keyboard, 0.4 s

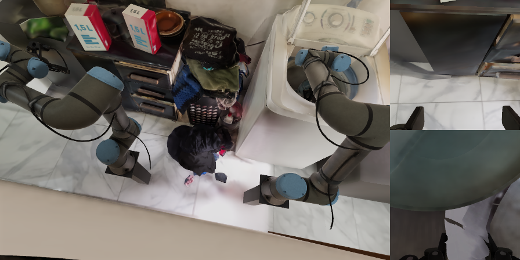R 692 950 590, 6 83 -56, 95 -21 -22, 41. L -738 815 731, 10 88 47, 98 -1 -20, 88. Camera 1681, 0 91 42, 100 0 0

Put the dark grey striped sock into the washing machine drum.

R> a2 f7 s1 i2 x35
